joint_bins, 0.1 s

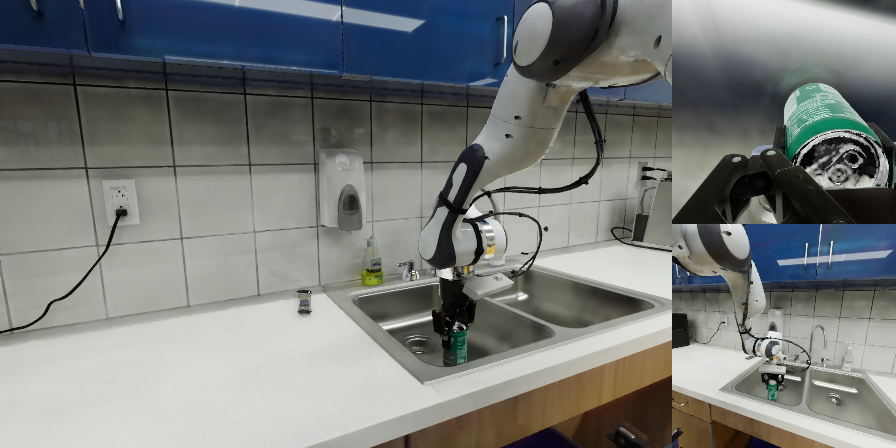R joints -14 37 2 -116 -3 153 -24, 571 -125 -50, -2 0 -100, -20 98 0, 57. Camera -40 431 367, 92 -37 -14, -38 -92 -3

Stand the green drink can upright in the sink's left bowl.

128 128 128 128 128 128 128 52
